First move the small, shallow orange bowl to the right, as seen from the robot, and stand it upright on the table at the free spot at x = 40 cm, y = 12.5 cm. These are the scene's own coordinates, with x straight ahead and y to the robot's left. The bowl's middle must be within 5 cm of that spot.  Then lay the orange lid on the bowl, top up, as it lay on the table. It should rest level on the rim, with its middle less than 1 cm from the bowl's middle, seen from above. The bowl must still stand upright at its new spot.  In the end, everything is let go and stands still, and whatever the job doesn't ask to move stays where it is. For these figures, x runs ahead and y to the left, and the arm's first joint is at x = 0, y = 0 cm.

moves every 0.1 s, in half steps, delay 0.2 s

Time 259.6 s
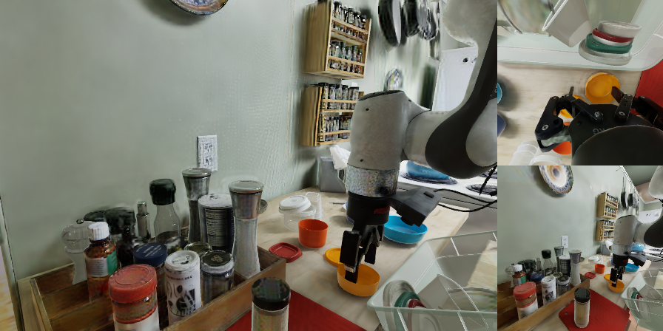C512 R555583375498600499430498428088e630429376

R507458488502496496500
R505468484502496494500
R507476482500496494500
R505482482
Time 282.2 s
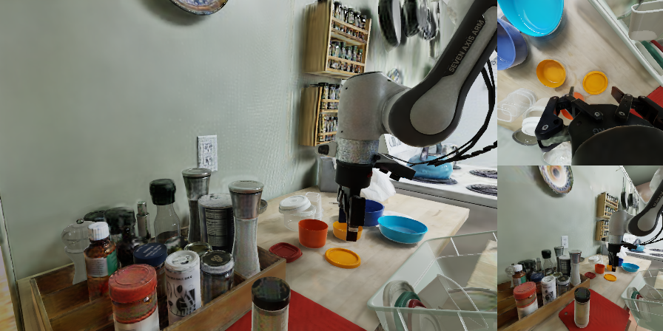C512 R556574398499600502486502401088e637427375

R491532485
R489534487
R487534487
R487534487
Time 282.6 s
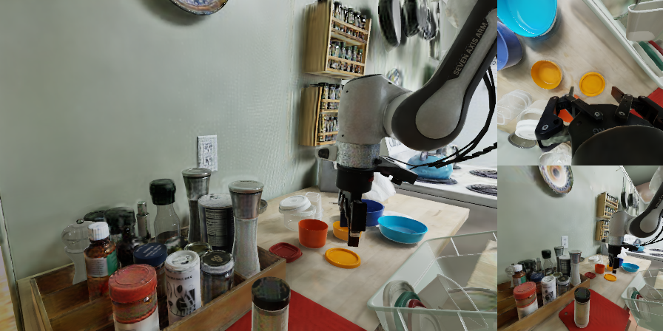C512 R557576397500600502486502401088e635427376

R487528489
R486522493
R486516495
R486514495
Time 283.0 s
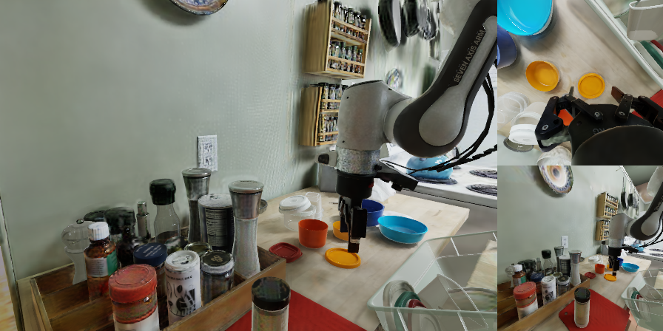C512 R557579396500600502486502401088e633428378

R486512497
R486512497
R488512497
R492510498
R496506498
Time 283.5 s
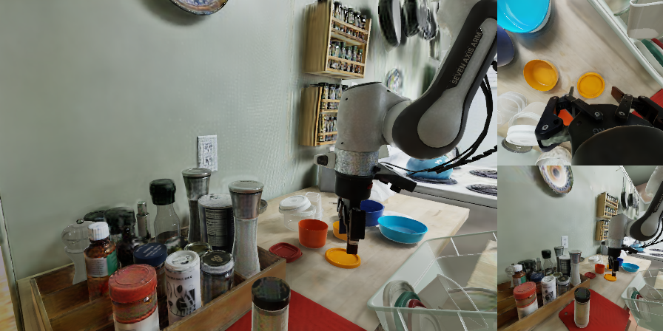C512 R555580395500600501486501401088e632429379

hold
hold
hold
hold
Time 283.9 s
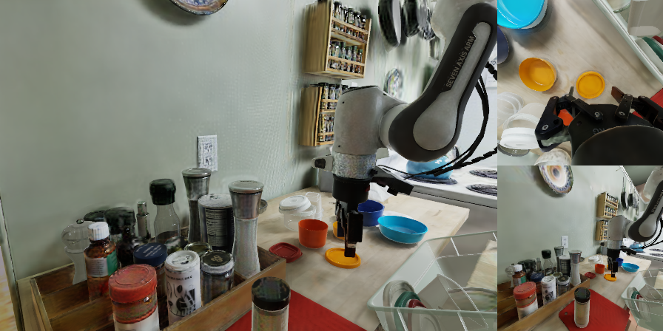C512 R555581395500600500486500401088e631429380

hold
hold
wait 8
R504500498
R504502498
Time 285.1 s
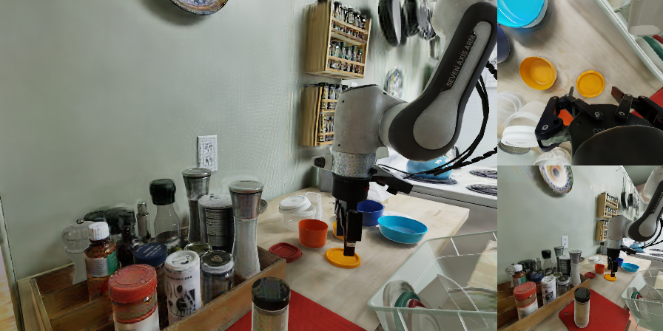C512 R555580395500600500486500401088e631429380

R504502498
hold
R502510500
R502518500
R500526500
R498532500
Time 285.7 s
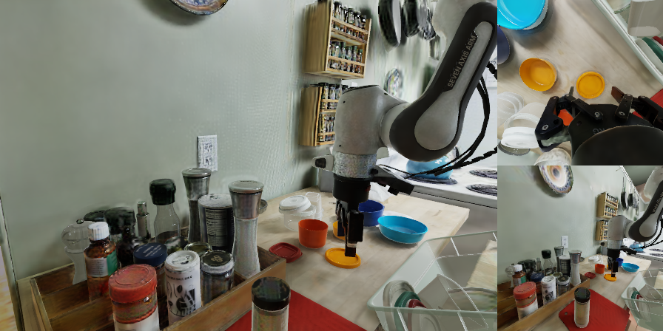C512 R556581395500600501486501401088e631429380

R494534498
R492536498
R492536498
R490532497
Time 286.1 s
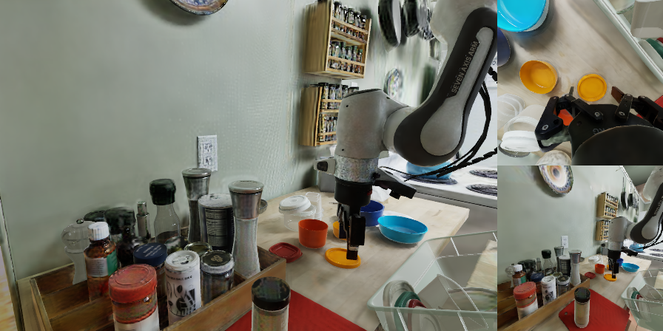C512 R557583396500600502486502401088e630430382

R488530495
R488528495
R486524497
R486520497
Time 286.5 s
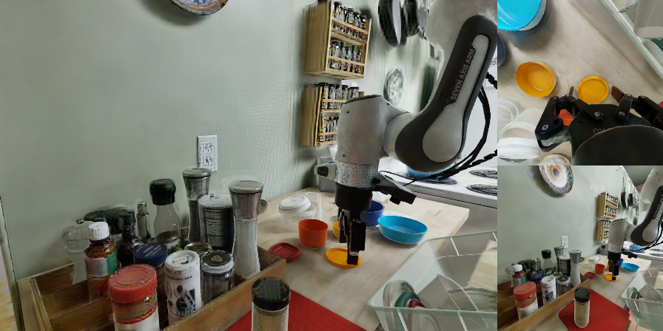C512 R557586396500600502486502401088e628431383

R486516499
R486514499
R486514499
R486512499
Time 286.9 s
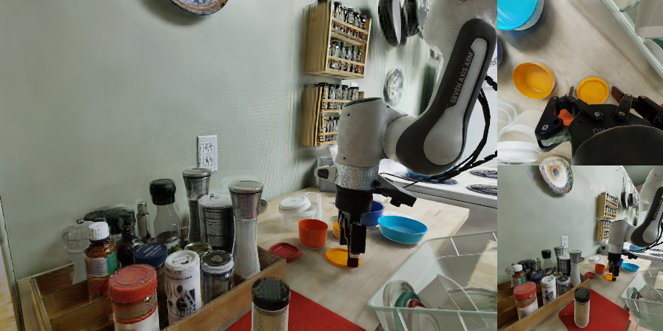C512 R557587396500600502486502401088e627431384

R488510499
R492506500
R496502500
hold
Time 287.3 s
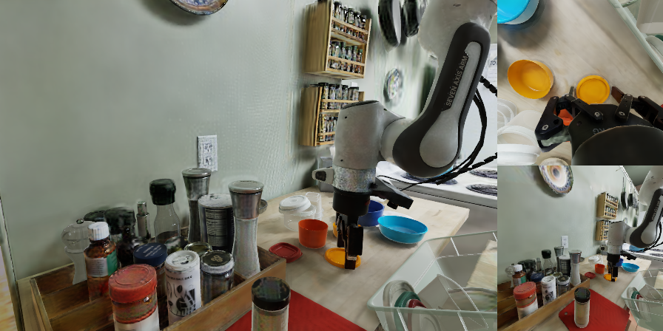C512 R555588395500600500486500401088e625432386

hold
R502496500
R502496500
R502496500
R502496500
R502496500
R504496500
R504496500
R504496500
R504496500
R504496500
R504498500
R504498500
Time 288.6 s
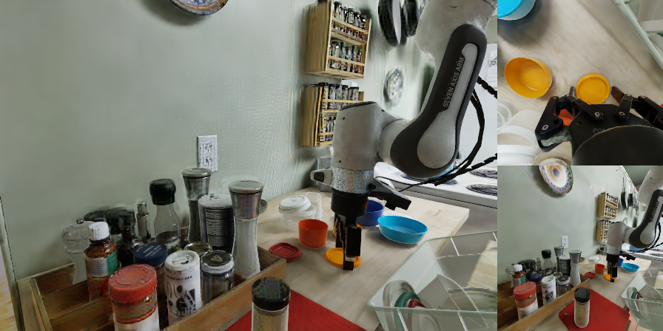C512 R555588395500600500486500401088e624432386

R504500498
hold
hold
hold
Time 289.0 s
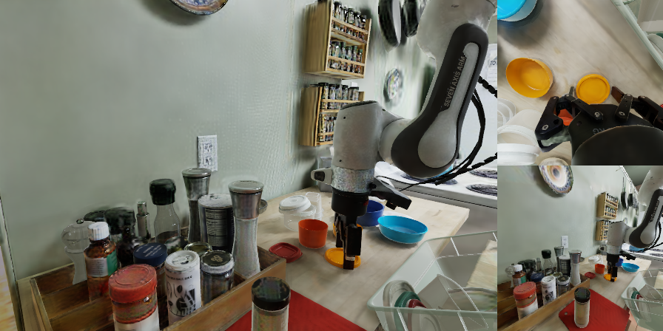C512 R555588395500600500486500401088e625432386

hold
hold
R500500500498500500460
R500500500498500500460
R500500500498500500460
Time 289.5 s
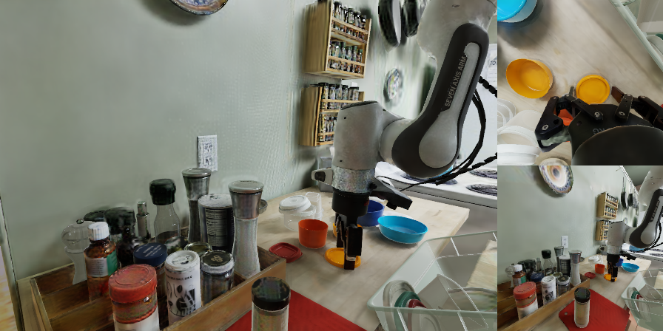C512 R555588395500600500486500401085e625432386

R500500500498500500460
R500500500498500500460
R500500500498500500460
hold
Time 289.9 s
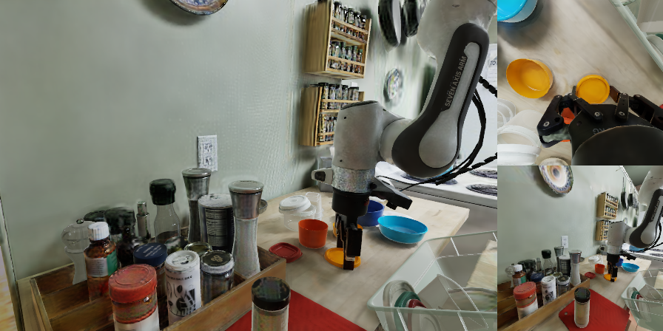C512 R555588395500600500486500401078e625432386

hold
hold
hold
R506490500
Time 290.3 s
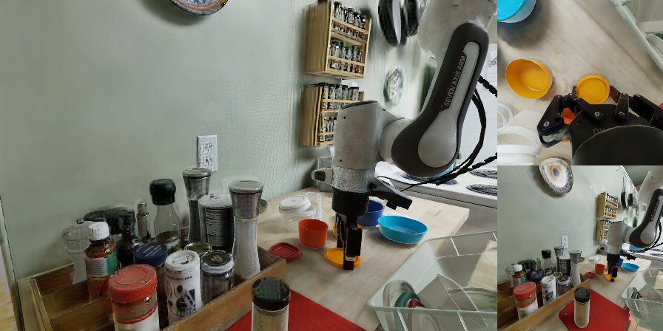C512 R555588395500600500486500401078e625432386

R510478499
R522454497
R534432498
R549426523
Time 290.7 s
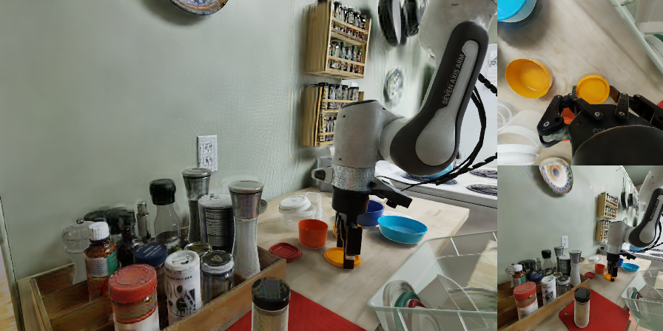C512 R556586395499600498486498401078e629430383

R560426545506500496490
R561440557506500496490
R554460571
R546476581
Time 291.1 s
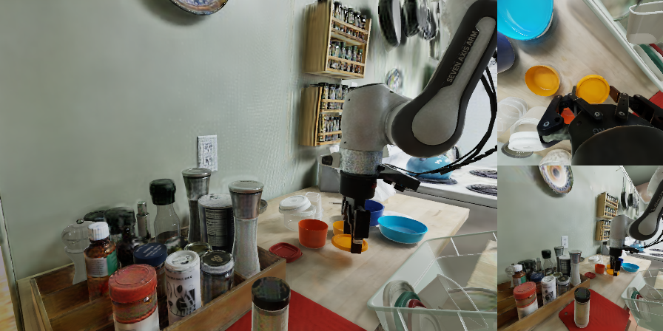C512 R562576400499600499486499401078e636427377

R539488590
R527498592
R517502585
R506502572
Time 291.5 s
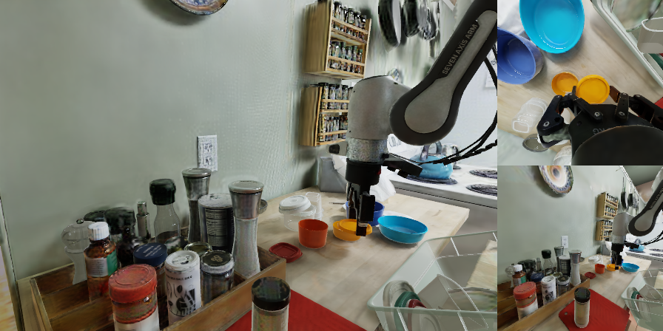C512 R567574411499600500485500401078e640426375

R499504560
R495514548
R494522540
R494528534
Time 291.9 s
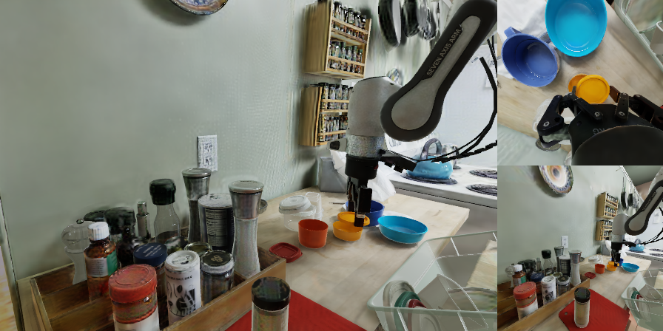C512 R569574420498600501484500401078e640426377

R492528532
R490528530
R490524528
R489524523
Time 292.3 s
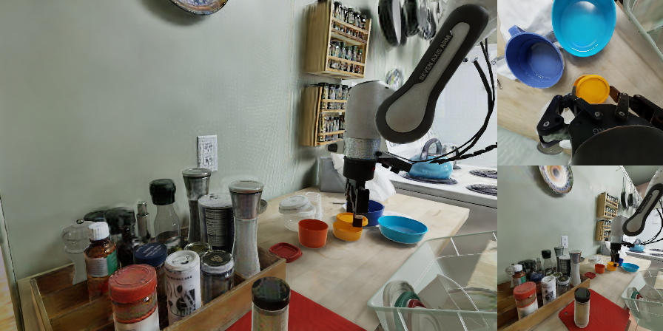C512 R569576422500600500485499401078e638427380

R489526521
R487526519
R487522517
R487518517
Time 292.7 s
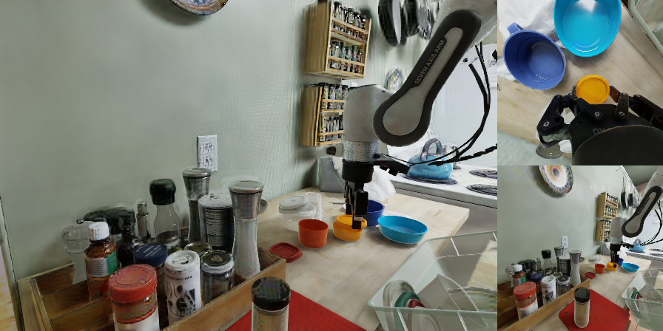C512 R570578423500600499486499401078e637428383

R487514517
R489510517
R489510517
R491510514
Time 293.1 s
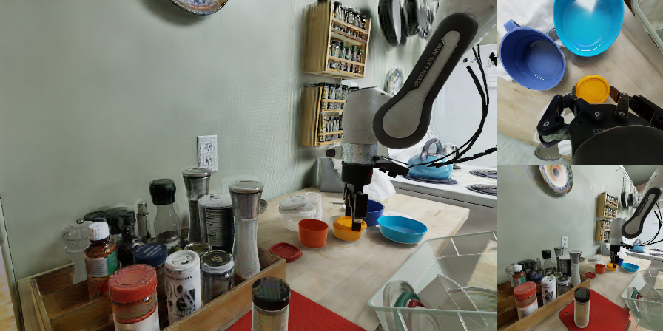C512 R569579423500600499486499401078e636428384

R492508508
R494506502
R496502498
R498498496
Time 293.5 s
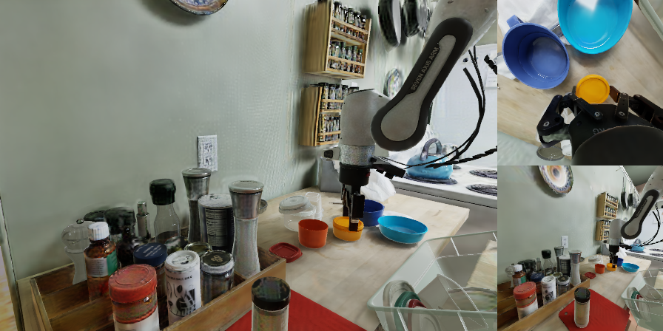C512 R568581426500600500486500401078e635429386

R500496496
R500496496
R500496498
R502496498
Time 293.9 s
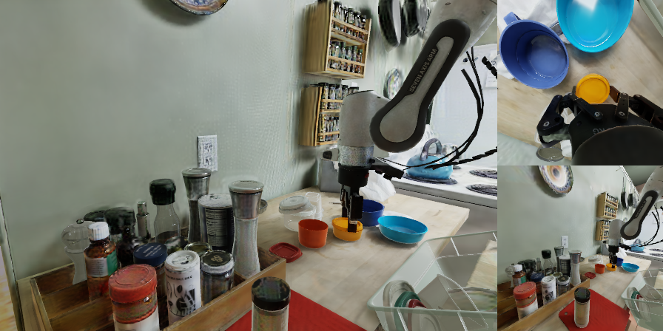C512 R568581425500600500486500401078e634429387

R502496500
R502496500
R502496500
R502496500
R502496500
R502496500
R502498498
R504498498
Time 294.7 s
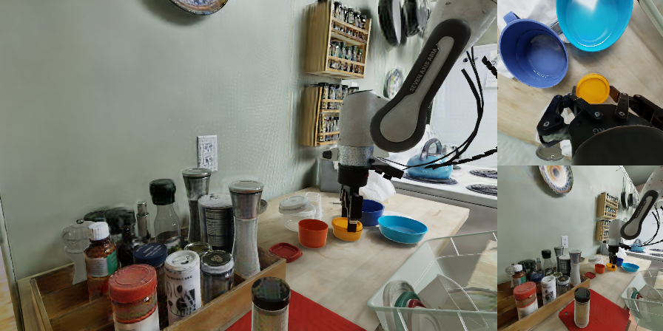C512 R568581425500600500486500401078e634429387

R504500498
R504500498
R504500498
R506502496
R508502496
R506502498
R504502500
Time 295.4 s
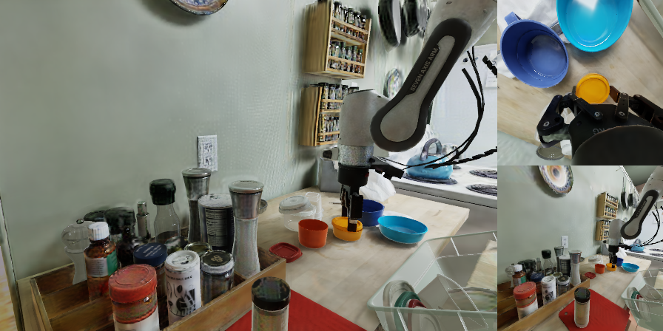C512 R568581425500600500486500401078e635429386

hold
hold
R500502500500500502514
R500504500500500502510
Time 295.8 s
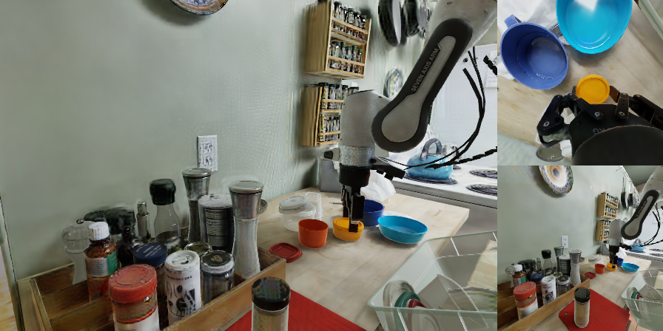C512 R569581425501600500486500401078e635429386

R500508500500500502510
R498512500500500502505
R496518496
R495522490
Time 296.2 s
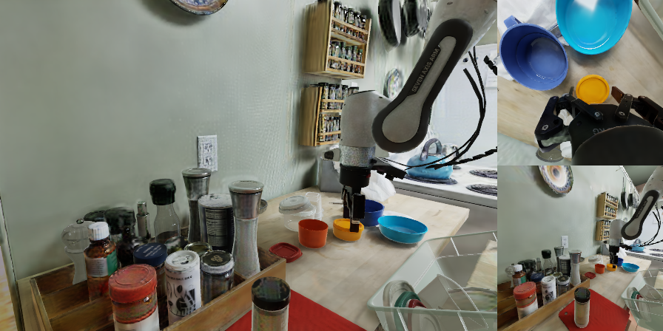C512 R569581425500600500485500401088e635429386

R491522479
R489520473
R489516479
R491514487
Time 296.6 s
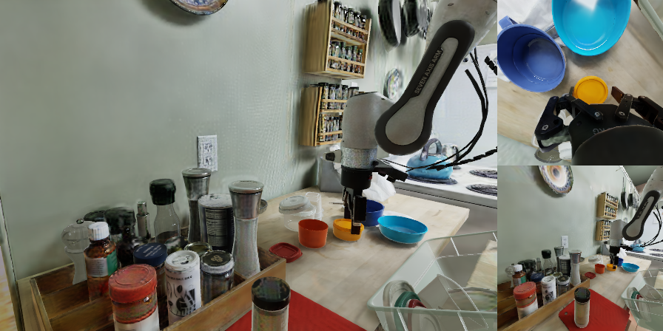C512 R569582422500600500485500401088e634429386

R494508506
R497506522
R497494522
R495484520
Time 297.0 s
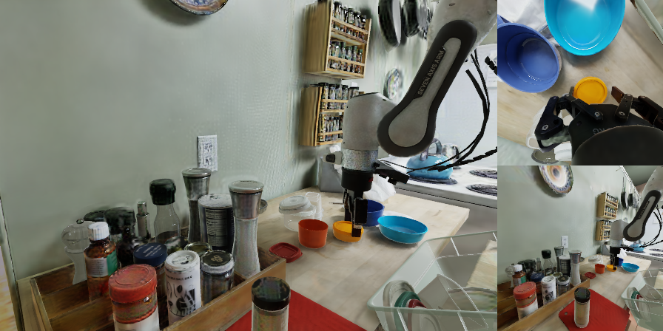C512 R569582422500600500485500401088e634429386

R493462516
R495442512
R498402508
R500368502
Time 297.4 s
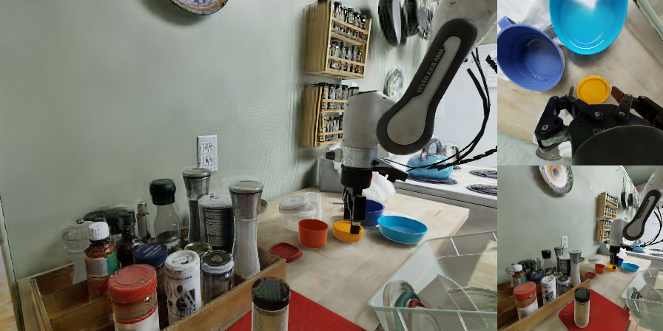C512 R568579424499600501484501401088e637428383

R498390498
R500426492
R501466488496494498500
R501494486494494498500
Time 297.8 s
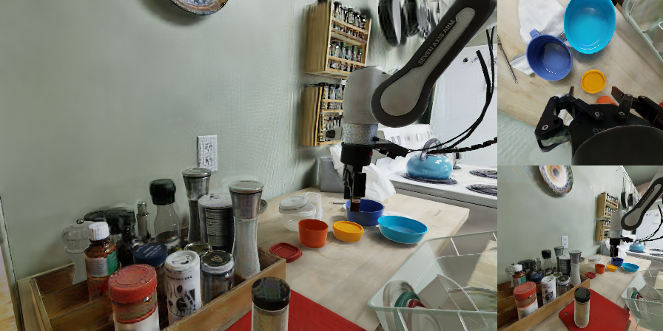C512 R568563426499600503484503401088e644425374

R501506486492496498500
R501506486492496498500
R499504490494498498500
R496502496
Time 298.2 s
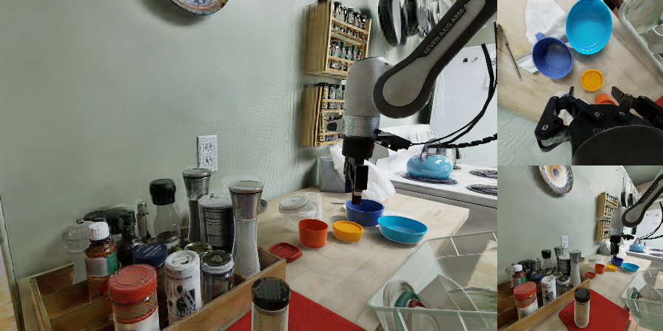C512 R569563425500600501485501401088e646425371

R496502502
R496500506
R496500508
R496500506
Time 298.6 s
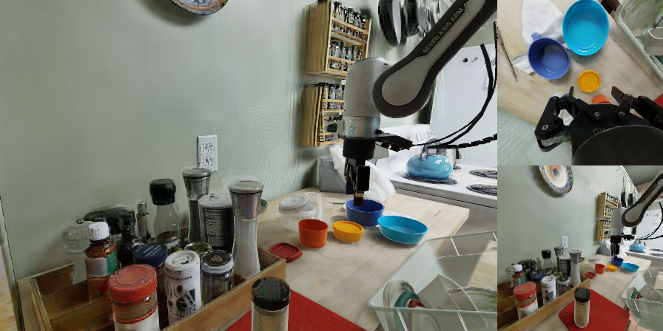C512 R569563423500600500486500401088e646425371

R496502504
hold
hold
hold
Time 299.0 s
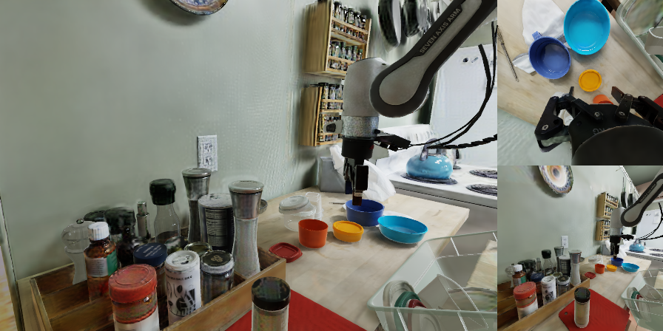C512 R568563424500600500486500401088e646425372

hold
hold
hold
hold
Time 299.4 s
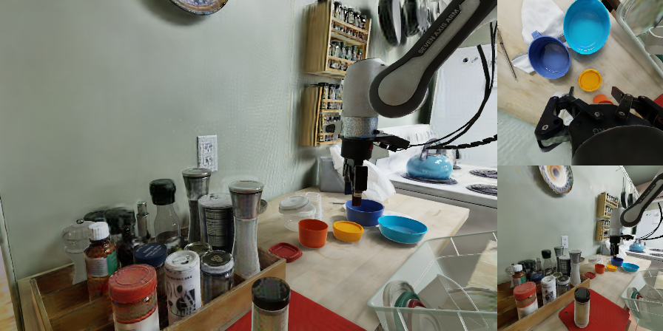C512 R568563424500600500486500401088e645425372

hold
hold
hold
hold
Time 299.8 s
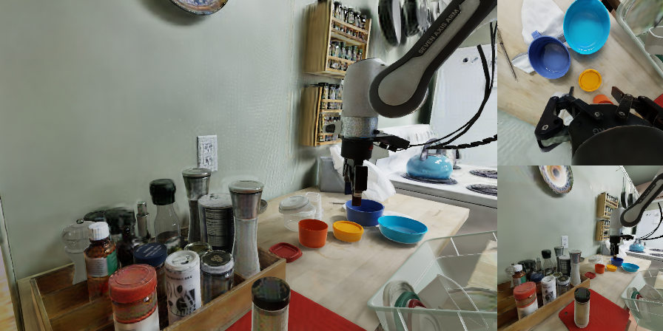C512 R568563424500600500486500401088e645425372

hold
hold
hold
hold
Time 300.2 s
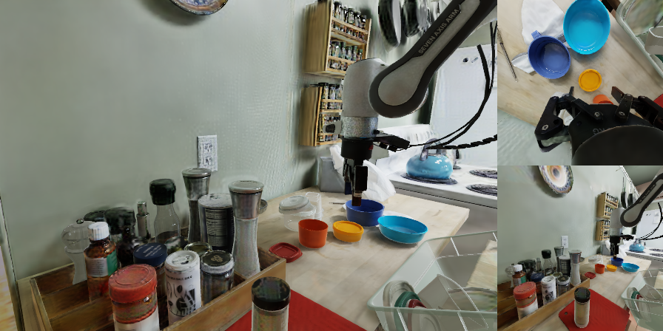C512 R568563424500600500486500401088e645425372

hold
hold
hold
hold
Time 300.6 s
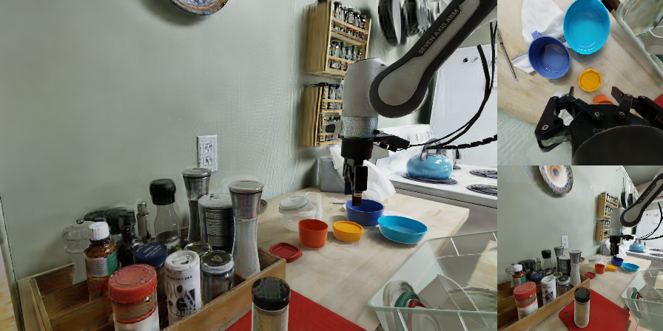C512 R568563424500600500486500401088e645425372

done
